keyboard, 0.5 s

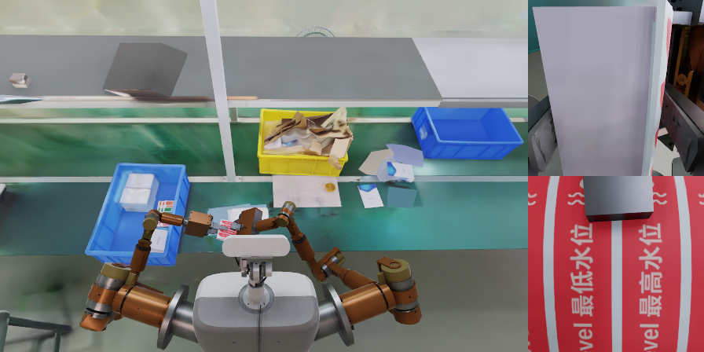R -117 1163 474, -71 69 12, 16 0 99, 78. L -148 1151 480, 94 33 -8, 33 -94 -4, 44. Camera 1380, 2 84 55, 100 -2 0

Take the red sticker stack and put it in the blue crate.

R> d5 r4 z6 L> x44
